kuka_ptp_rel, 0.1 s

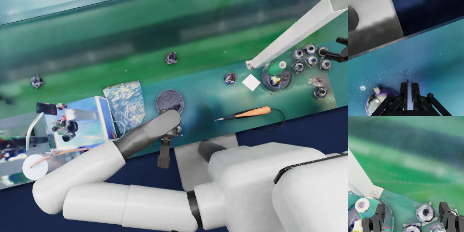R joints -21 41 54 -117 11 57 71, 361 -433 199, 74 32 -59, 38 -93 -3, 72. L joints -109 66 135 -135 21 -42 -68, 175 242 24, -19 8 -98, 35 94 1, 6. Camera 209 202 835, 6 -2 -100, -23 -97 0

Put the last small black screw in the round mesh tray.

L: PTP_REL {A1 0.77, A2 -0.31, A3 0.00, A4 0.19, A5 0.89, A6 0.47, A7 0.58}
L: GRIP(5.0)
